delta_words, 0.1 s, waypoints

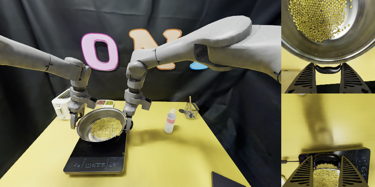R -49 504 485, -13 99 1, -7 0 -100, 87. L -360 509 508, -27 96 2, -7 0 -100, 87. Base. Camera 654, 2 50 86, 100 -4 0

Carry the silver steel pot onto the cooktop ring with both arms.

R left 2 down 3 away 6 ccw 1 close 10 L left 3 down 1 away 2 ccw 1 close 10 B500500500
